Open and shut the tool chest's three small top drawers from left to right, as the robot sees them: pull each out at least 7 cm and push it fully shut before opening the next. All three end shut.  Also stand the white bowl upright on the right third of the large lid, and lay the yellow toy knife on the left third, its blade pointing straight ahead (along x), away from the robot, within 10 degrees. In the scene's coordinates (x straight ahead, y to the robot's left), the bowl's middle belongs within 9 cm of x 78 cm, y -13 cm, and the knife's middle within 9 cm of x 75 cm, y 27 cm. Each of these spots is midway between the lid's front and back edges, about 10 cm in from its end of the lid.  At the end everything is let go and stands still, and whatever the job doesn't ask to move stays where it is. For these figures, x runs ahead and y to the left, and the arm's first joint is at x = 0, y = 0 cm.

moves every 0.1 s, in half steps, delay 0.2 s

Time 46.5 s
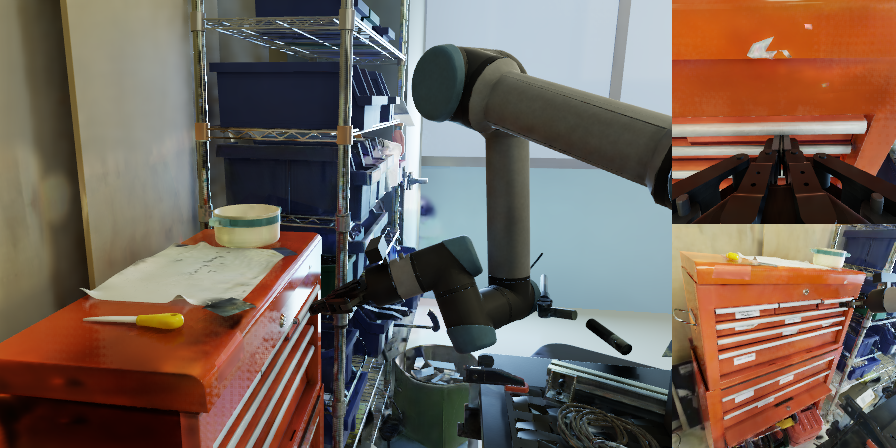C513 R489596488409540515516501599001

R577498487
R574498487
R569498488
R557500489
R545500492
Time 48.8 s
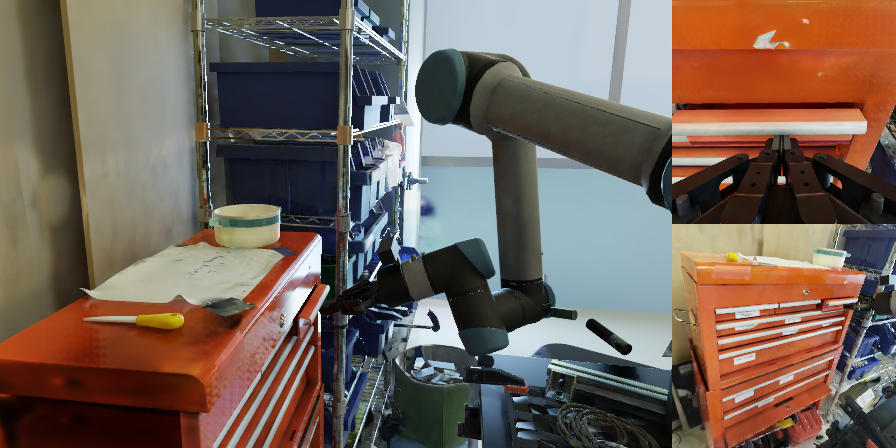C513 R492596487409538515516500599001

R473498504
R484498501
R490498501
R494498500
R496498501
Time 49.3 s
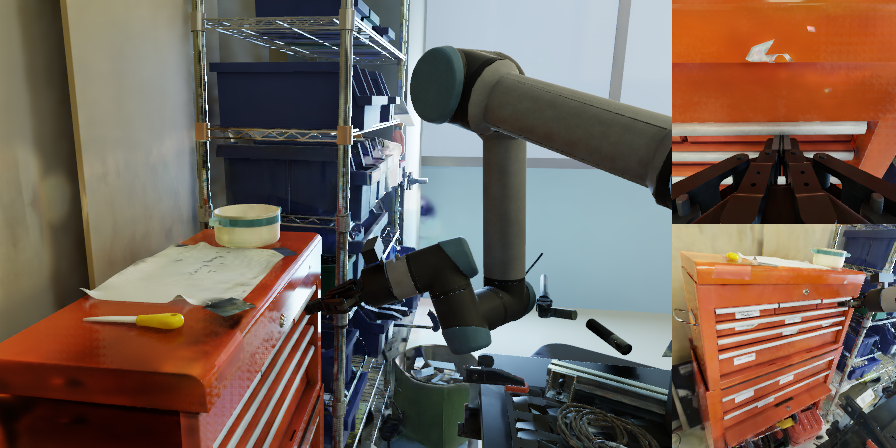C513 R487596488409539515516500599001

R497498500
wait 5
R497508500
R497520500
R497520500
R500518500
R510516496
R521512493
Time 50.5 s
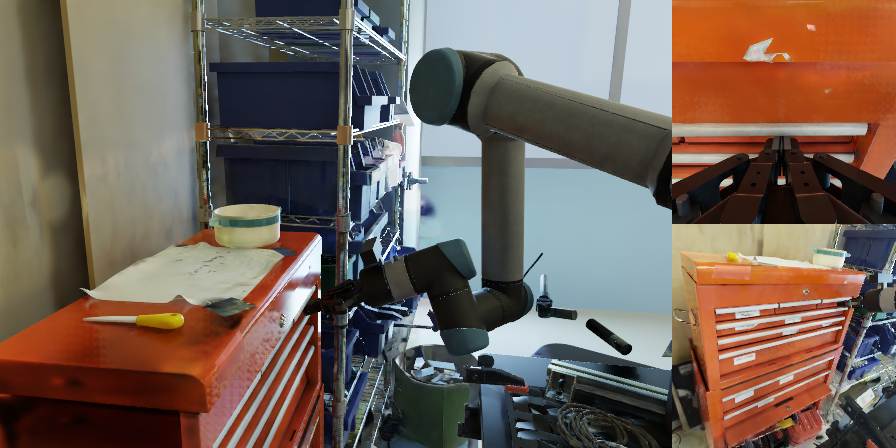C513 R486596489409538515516499599001

R545504489499500499540
R568496487497500497540
R587478483497500497540
R598458483497500497540
R594452484499500499540
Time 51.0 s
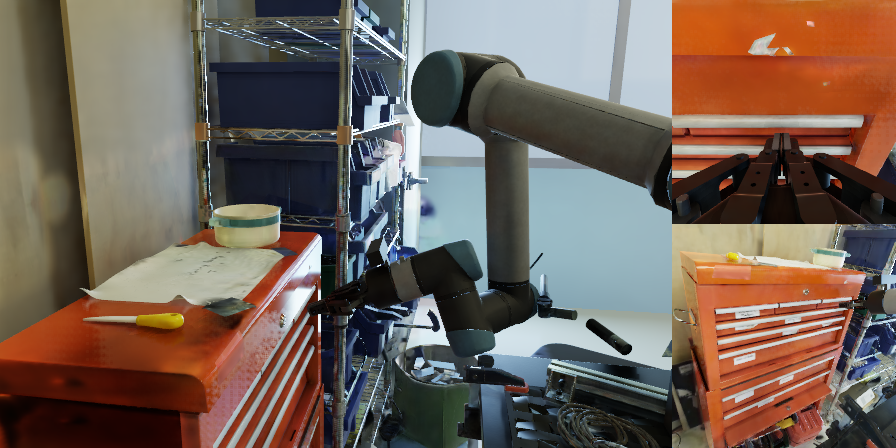C513 R490596488409538515516499599007

R586450486499500499540
R567460488499502499540
R551470492499502499540
R534482495497502500536
R521490496497500500523
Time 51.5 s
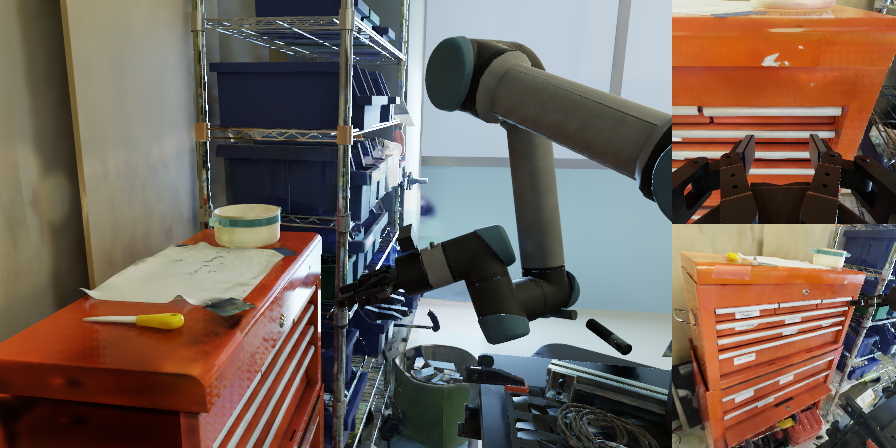C513 R502589486409538515516499599055

R513498499497500500509
R507502499
R506504500
R504504499
R504504499
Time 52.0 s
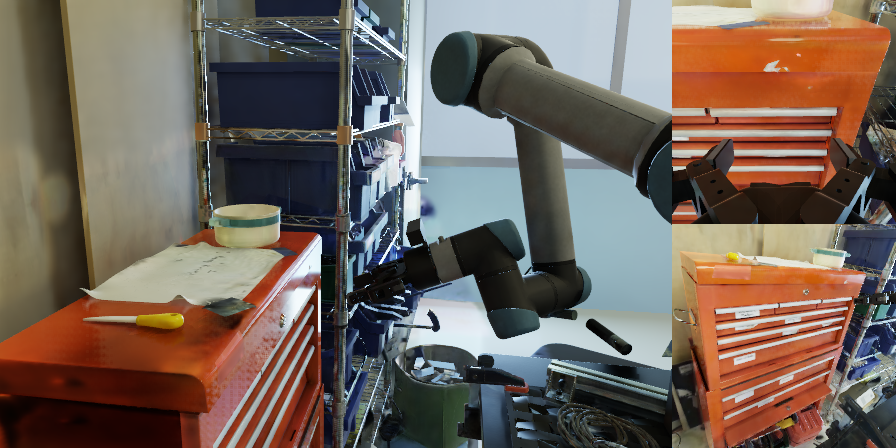C513 R505586485409538515516500599085

R504504499
R501504499
R501504499
hold
hold
hold
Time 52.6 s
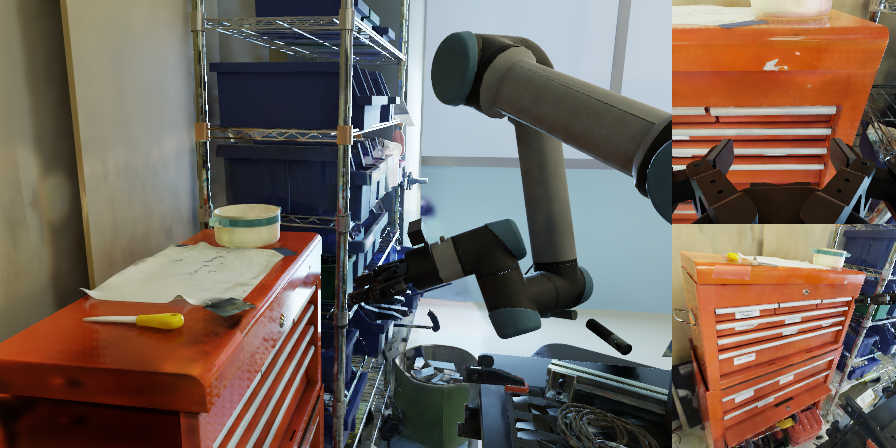C513 R506587485409538514516501599085

hold
hold
hold
hold
hold
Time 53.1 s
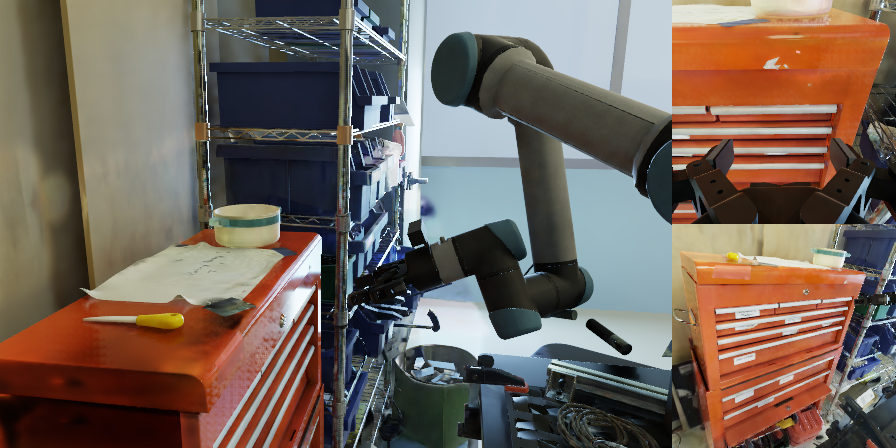C513 R506587485409538514516501599085

hold
hold
hold
hold
hold
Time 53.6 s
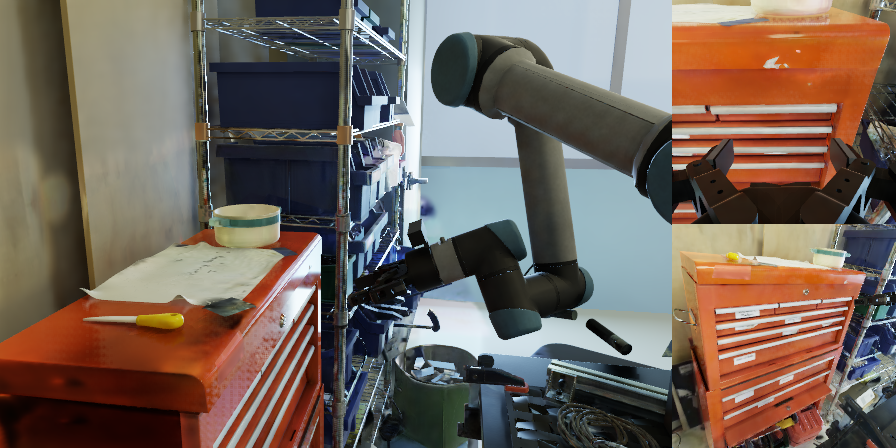C513 R506587485409539514516501599085

done
